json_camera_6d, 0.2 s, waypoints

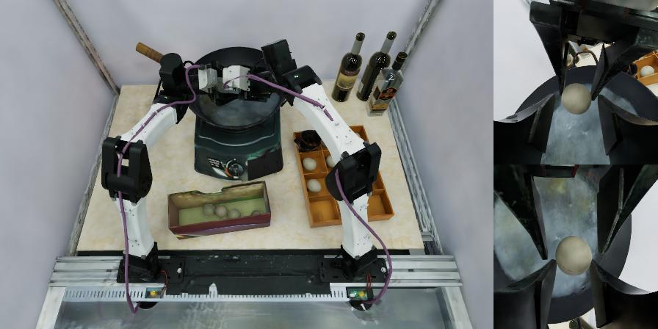R 4 -236 910, -66 -12 74, 1 -99 -15, 41. L -21 -237 894, 100 -8 -3, 8 100 -1, 58. Camera 959, -4 -48 -88
{"right": {"position": [0.004, -0.236, 0.910], "rotation": [-0.754, 0.088, -0.651, 0.013, -0.989, -0.149], "gripper": 0.041}, "left": {"position": [-0.021, -0.237, 0.894], "rotation": [-0.026, -0.009, -1.000, 0.076, 0.997, -0.011], "gripper": 0.058}}

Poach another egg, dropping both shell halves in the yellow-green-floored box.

{"right": {"position": [0.004, -0.236, 0.910], "rotation": [-0.754, 0.088, -0.651, 0.013, -0.989, -0.148], "gripper": 0.030}, "left": {"position": [-0.021, -0.236, 0.894], "rotation": [-0.026, -0.009, -1.000, 0.076, 0.997, -0.011], "gripper": 0.049}}
